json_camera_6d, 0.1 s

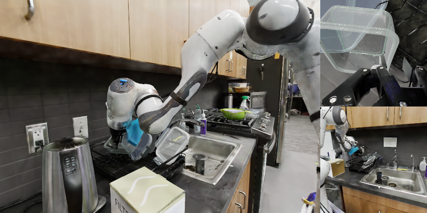R -191 167 698, -23 67 70, -32 63 -71, 32. Camera 401, -2 -99 -12
{"arm": {"position": [-0.191, 0.167, 0.698], "rotation": [0.918, 0.390, -0.073, -0.324, 0.629, -0.707], "gripper": 0.032}}

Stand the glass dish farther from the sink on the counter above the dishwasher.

{"arm": {"position": [-0.189, 0.167, 0.700], "rotation": [0.919, 0.386, -0.078, -0.328, 0.640, -0.695], "gripper": 0.032}}
